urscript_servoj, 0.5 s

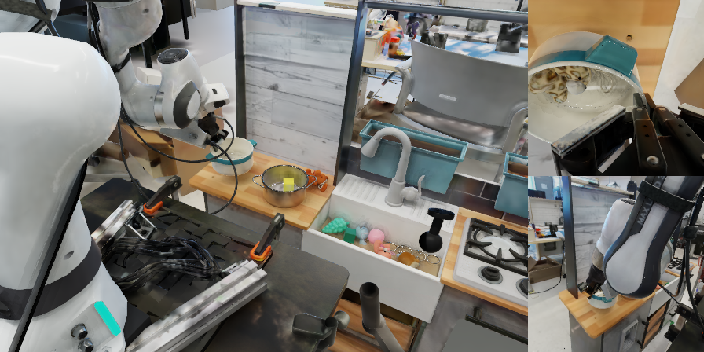R joints 34 55 -9 -111 14 188 13, 617 243 76, 40 4 -92, -6 100 2, 6. Camera -134 -390 663, 69 43 -58, 52 -85 -1
servoj([0.5960, 0.9620, -0.1621, -1.9379, 0.2452, 3.2865, 0.2248])
rq_move(239)

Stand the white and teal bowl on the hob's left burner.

servoj([0.6439, 0.8082, -0.2154, -2.0627, 0.2520, 3.2358, 0.2181])
rq_move(254)
